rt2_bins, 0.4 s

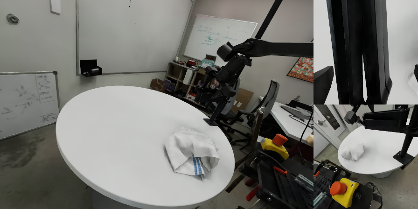R 414 355 232, 29 23 -93, -74 -56 -37, 80. Camera -250 537 371, 91 7 -42, 20 -94 27

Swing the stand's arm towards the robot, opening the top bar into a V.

0 121 120 124 117 135 142 35
